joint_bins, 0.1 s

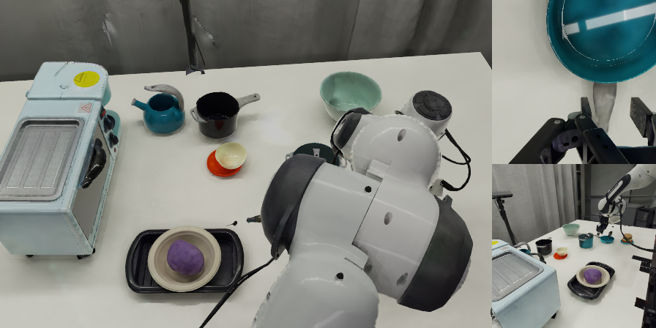R joints -38 41 4 -96 8 152 -28, 625 -408 53, 27 -6 -96, 22 98 1, 44. Camera -26 -22 938, 63 -5 -77, -8 -100 -1

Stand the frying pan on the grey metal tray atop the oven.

128 129 128 128 128 129 128 126
